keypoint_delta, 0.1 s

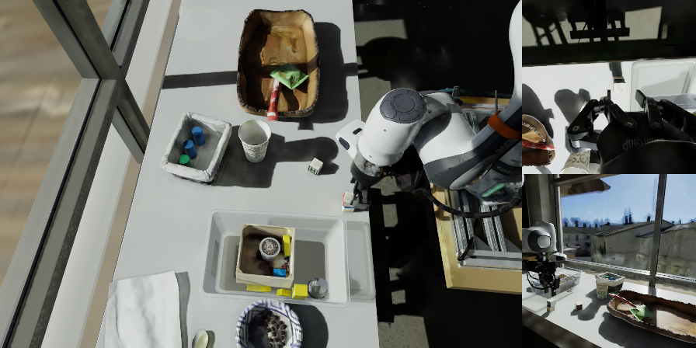R 235 805 362, 0 100 0, -12 0 -99, 57. Camera 904, 0 89 46, 100 0 0

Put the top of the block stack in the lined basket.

R498523501501500505502501496
